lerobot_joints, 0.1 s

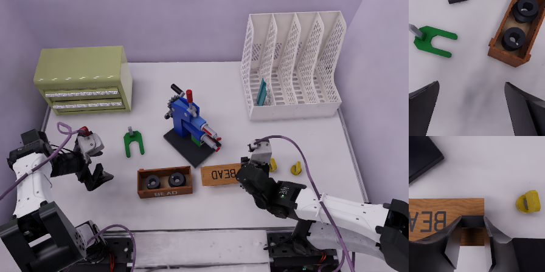R joints 56 57 23 -10 42 34, 218 -159 82, 85 6 -52, 7 -100 0, 28. L joints 27 69 47 -63 58 85, 225 280 136, 42 -74 -53, -87 -49 -1, 87. Camera -165 16 952, 51 -4 -86, -4 -100 2
{"right_j1.pos": 55.6, "right_j2.pos": 57.0, "right_j3.pos": 22.6, "right_j4.pos": -10.5, "right_j5.pos": 42.0, "right_j6.pos": 34.2, "right_grip.pos": 32, "left_j1.pos": 27.4, "left_j2.pos": 68.7, "left_j3.pos": 46.6, "left_j4.pos": -62.8, "left_j5.pos": 58.2, "left_j6.pos": 85.0, "left_grip.pos": 100}

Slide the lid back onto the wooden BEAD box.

{"right_j1.pos": 55.5, "right_j2.pos": 57.4, "right_j3.pos": 24.0, "right_j4.pos": -11.5, "right_j5.pos": 41.6, "right_j6.pos": 34.3, "right_grip.pos": 1, "left_j1.pos": 27.4, "left_j2.pos": 68.7, "left_j3.pos": 46.6, "left_j4.pos": -62.8, "left_j5.pos": 58.2, "left_j6.pos": 85.0, "left_grip.pos": 100}
